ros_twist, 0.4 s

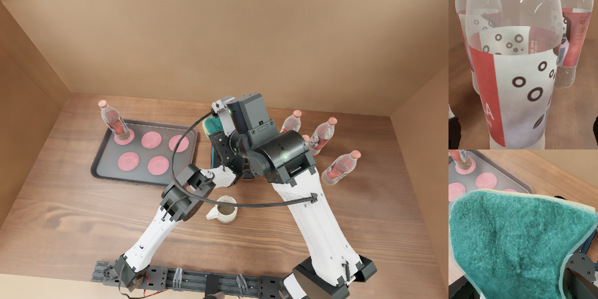R 340 -3 390, 55 41 -73, 59 -80 -1, 58. L 443 -237 94, 24 -96 -12, -97 -25 2, 97. Camera 26 -20 895, 48 2 -88, 8 -100 2

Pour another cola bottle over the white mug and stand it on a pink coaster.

right_twist: {linear: {x: 0.000, y: 0.000, z: 0.000}, angular: {x: 0.00, y: 0.00, z: 0.00}}
right_gripper: {position: 0.030}
left_twist: {linear: {x: 0.016, y: -0.053, z: -0.013}, angular: {x: 0.00, y: 0.01, z: 0.00}}
left_gripper: {position: 0.098}
